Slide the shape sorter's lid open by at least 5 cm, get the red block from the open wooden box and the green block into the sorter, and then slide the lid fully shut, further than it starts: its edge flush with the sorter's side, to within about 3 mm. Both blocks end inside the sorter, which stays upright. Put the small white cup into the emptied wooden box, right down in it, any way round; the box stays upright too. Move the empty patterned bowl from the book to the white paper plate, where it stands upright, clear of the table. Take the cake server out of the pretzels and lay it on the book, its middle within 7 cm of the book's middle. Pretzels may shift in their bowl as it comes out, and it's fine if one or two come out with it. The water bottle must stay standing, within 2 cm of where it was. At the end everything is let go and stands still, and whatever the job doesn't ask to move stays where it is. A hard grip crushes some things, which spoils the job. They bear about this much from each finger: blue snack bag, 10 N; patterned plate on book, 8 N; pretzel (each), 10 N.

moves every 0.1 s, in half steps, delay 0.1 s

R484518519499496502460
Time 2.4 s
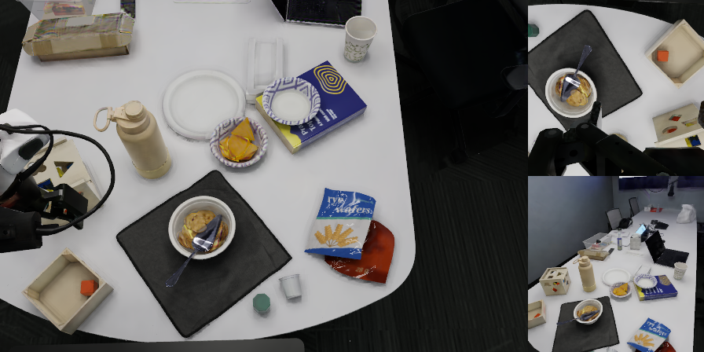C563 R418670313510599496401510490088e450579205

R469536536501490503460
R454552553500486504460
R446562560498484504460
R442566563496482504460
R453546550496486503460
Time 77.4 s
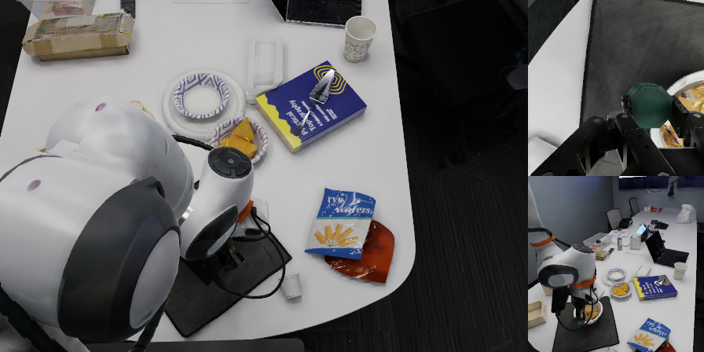C563 R470738321483597484428499570037e457575279

R416460516496512498490
R407458521496512500490
R422462513496512500490
R420462516496510500490
R420462521496512500490
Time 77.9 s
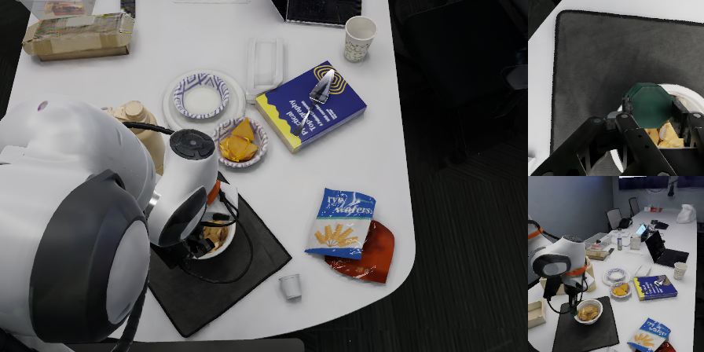C563 R456734327483597485431499572037e452573276

R411460527496512500490
R425464521496510500490
R422464522496510500490
R420462522496512500490
R411460527496512500490
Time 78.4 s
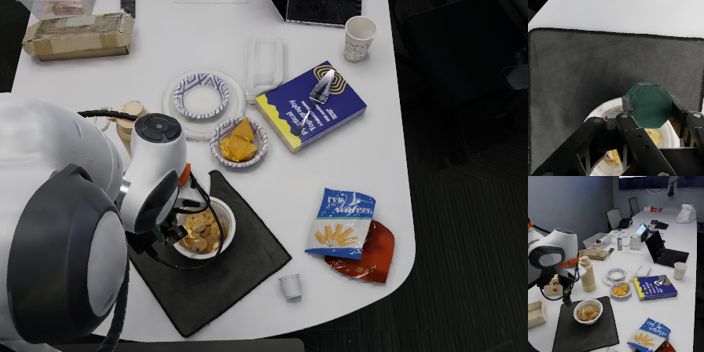C563 R444730333483598486433499574037e448572273

R425464521496510500490
R422464522496510500490
R420464522496512500490
R411462527494512499490
R426466519494510499490
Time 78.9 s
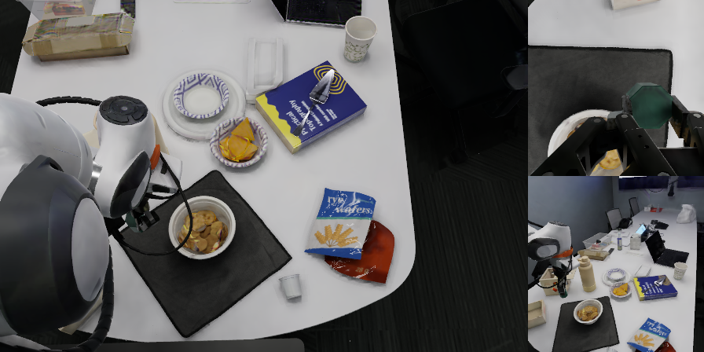C563 R430725339482598488436498577037e445571272

R423468520494510499490
R422470522494510499490
R413470526494512499490
R428476520492510498490
R425482521492510498490
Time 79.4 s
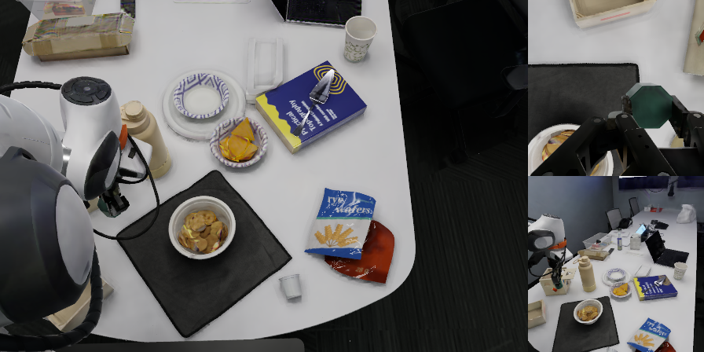C563 R417720345481598489439497579037e443572272

R421488523493510496490
R413490531493510496490
R428494522491508496490
R426498523491508496490
R424502527492508494490
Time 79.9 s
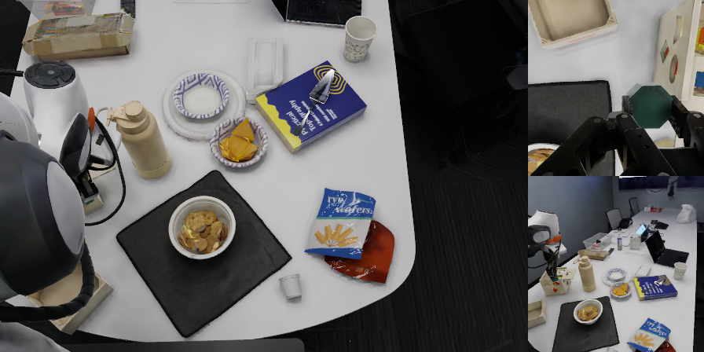C563 R403718351480597490442496581037e440573276

R417504532492510494490
R430504523492508494490
R428508524494508495490
R427512526494508495490
R419514533495508493490
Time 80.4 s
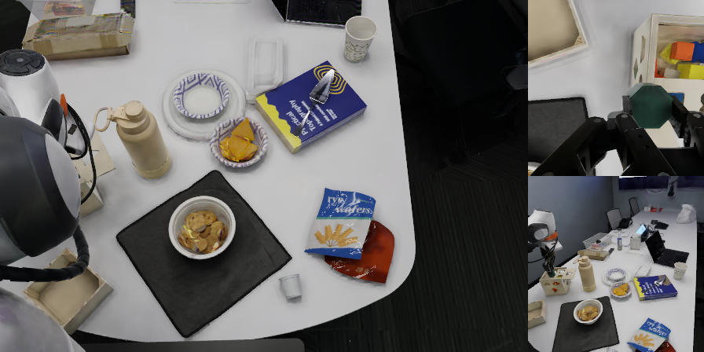C563 R389718357479597491445496584037e437576282

R431512526495508493490
R428516529495508493490
R427520530495508493490
R420522536495508493490
R437520527495508493490
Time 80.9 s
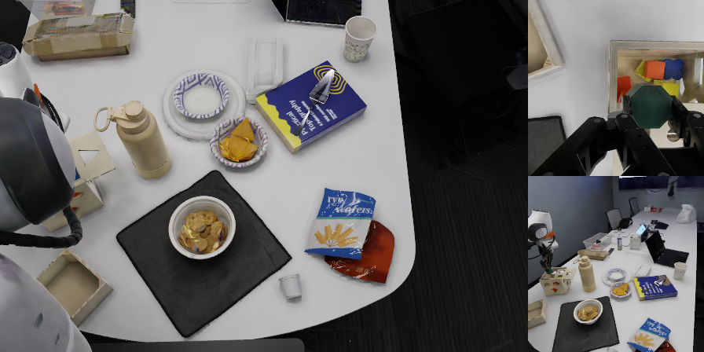C563 R376720363479597491448496585037e433581289

R457536519495506493490
R477548511495506493490
R487554507496504491490
R489552508497504492490
R490540506500504491490
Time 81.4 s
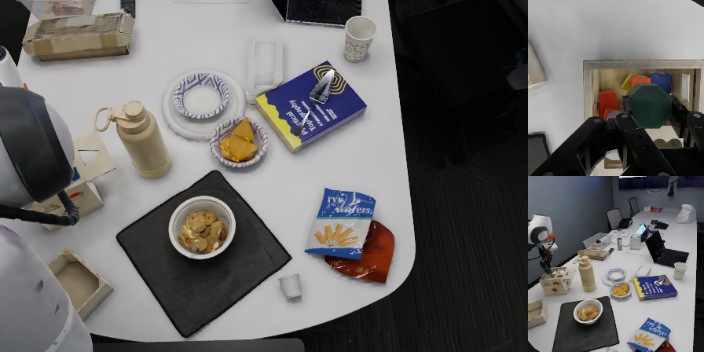C563 R368726366478597490449498586037e430586296

R493532505500504491490
R496526504500504491490
R496522503499504493490
R498522504499504493490
R499524502501502494490
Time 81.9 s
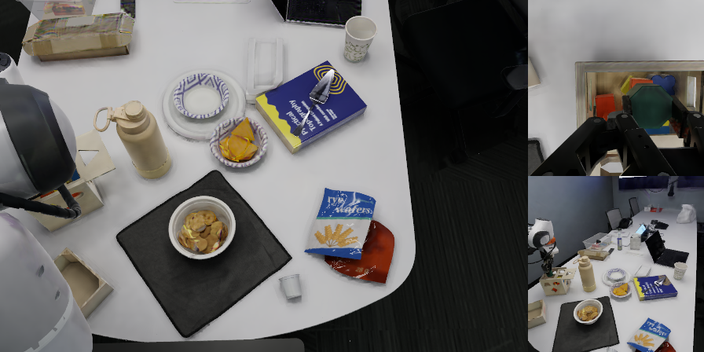C563 R368732366479597489450499586037e428590300

R499524502501502494490
R497522501502502492490
R498514499502502492490
R497508501500502491490
R497504501499502493490
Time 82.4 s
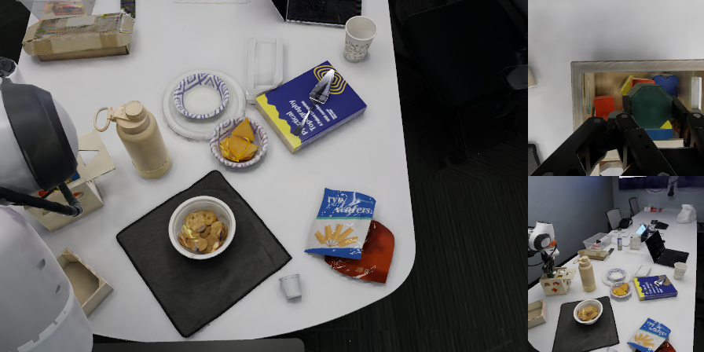C563 R368735366479597489450499587037e427592301

R499502502499502493490
R501502498499502493490
R500502496499502493490
R500502496
R500500496
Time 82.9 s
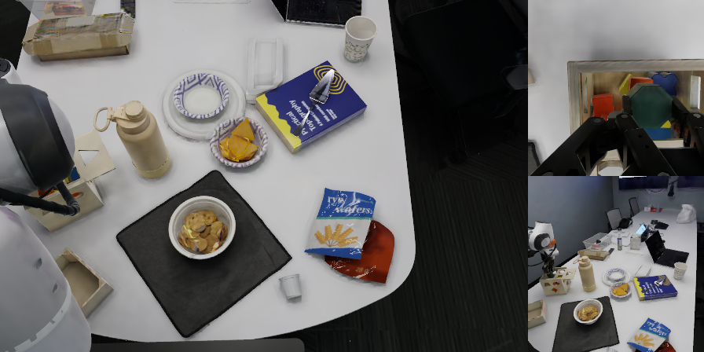C563 R367735367481598490450499587037e426592301

hold
R504500500
hold
hold
hold
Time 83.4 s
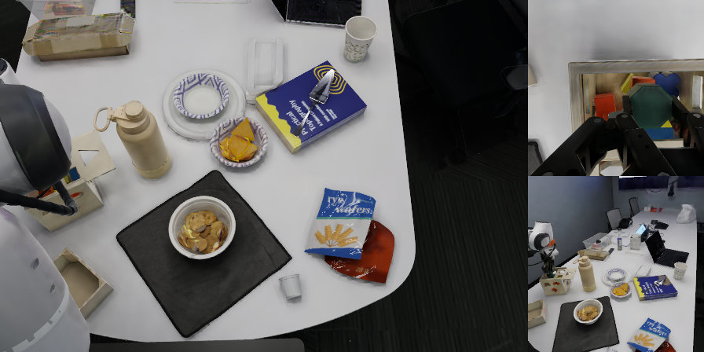C563 R367735367482598490451500587037e426592301

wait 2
R498506499
R498512499
R498514499
R497516501
R498518504
R498516504
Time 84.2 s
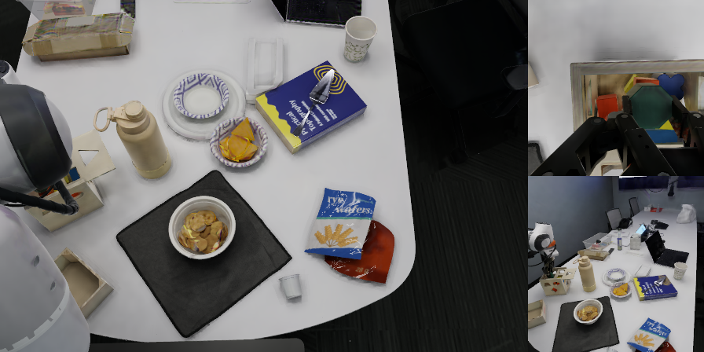C563 R368737366483598489451501587037e425593302

R497518505
R496520507
R498518508
R497520510
R497522510
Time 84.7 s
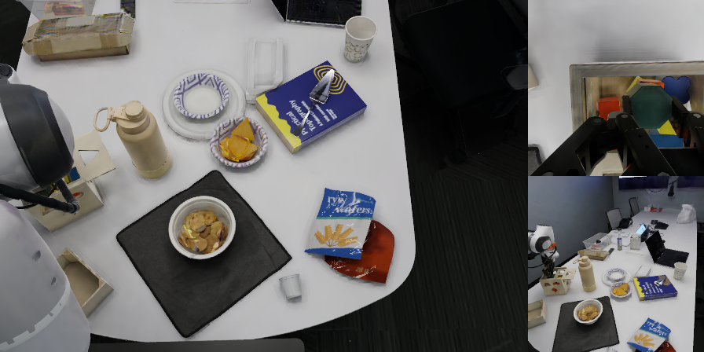C563 R368740365483598487451503587037e425595303

R497520510505500503490
R497514510505500503514
R497508510505500503509
R497504510505500503509
R499502511505500503500
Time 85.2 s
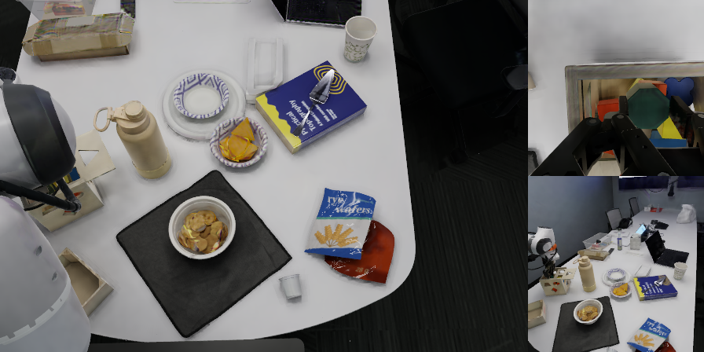C563 R367743365483598487451503587045e425596305

R499502506
hold
hold
hold
R502500496
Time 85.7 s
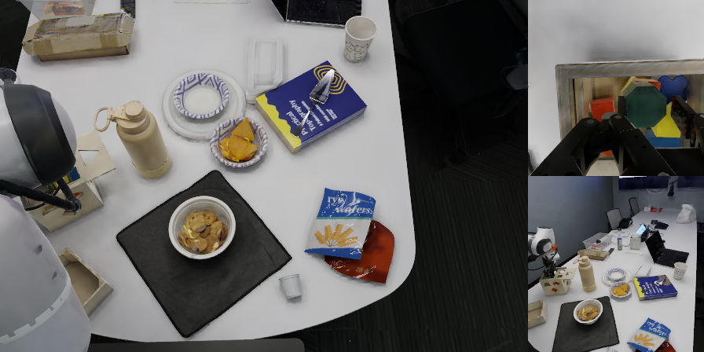C563 R367743367482598490452500587046e424597305

R502500496
R502500496
R502500496
R502498496
hold
